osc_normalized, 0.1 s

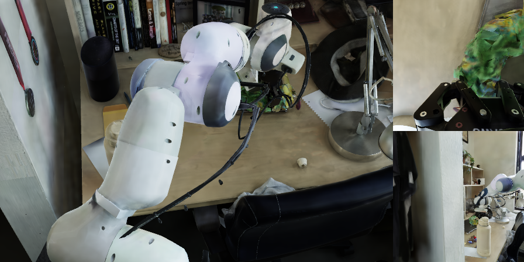R 732 -149 45, 0 -4 -100, 86 51 -2, 48. Camera -338 -253 1175, 61 19 -77, 28 -96 -1

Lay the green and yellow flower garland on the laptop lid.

[0.000, 0.000, 0.000, 0.000, 0.007, -0.002, 0.82]
